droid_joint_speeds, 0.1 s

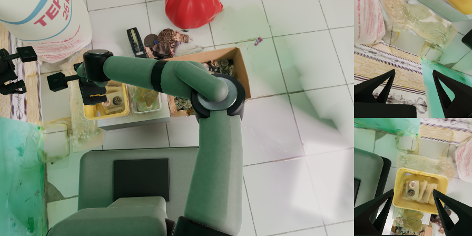R joints -79 11 -83 -88 39 35 -43, 385 145 309, -12 39 -91, 96 27 -1, 89. L joints -87 50 -100 -70 31 34 -57, 436 388 303, -6 9 -99, -87 -49 1, 89. Camera 154 -117 985, 18 -3 -98, -5 -100 2

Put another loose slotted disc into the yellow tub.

done
